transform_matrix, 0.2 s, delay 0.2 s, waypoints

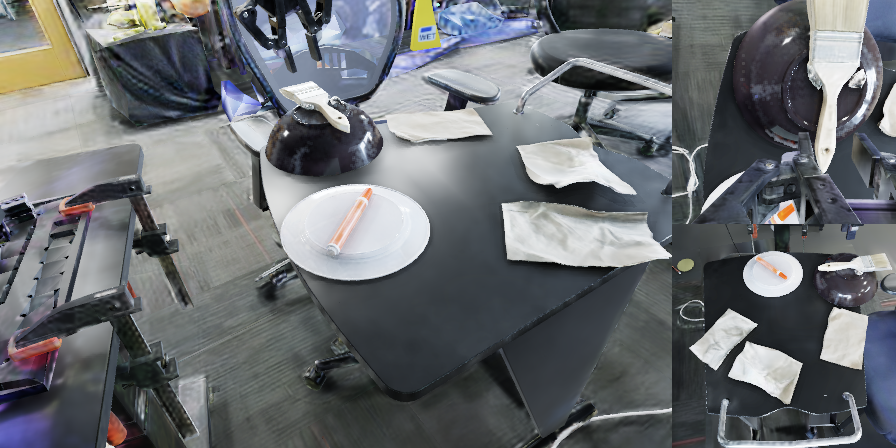R 461 193 158, 19 4 -98, 97 18 19, 36. Camera 335 -415 350, 19 76 -63, 95 -30 -7
matrix: -0.183 0.965 0.186 0.461 0.983 0.178 0.042 0.193 0.007 0.190 -0.982 0.158; gripper: 0.036

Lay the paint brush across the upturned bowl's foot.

matrix: -0.163 0.966 0.201 0.468 0.987 0.159 0.035 0.196 0.002 0.204 -0.979 0.167
